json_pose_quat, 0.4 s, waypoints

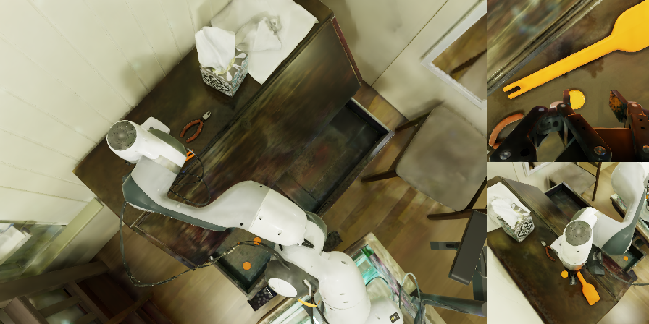R 744 175 442, 4 -1 -100, 47 88 1, 51. Camera 408 80 1576, 14 -10 -98, -60 -80 0
{"arm": {"position": [0.744, 0.175, 0.442], "rotation": [0.021, 0.241, 0.970, 0.002], "gripper": 0.051}}

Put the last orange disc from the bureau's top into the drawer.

{"arm": {"position": [0.760, 0.159, 0.441], "rotation": [0.028, 0.022, 0.999, 0.004], "gripper": 0.052}}
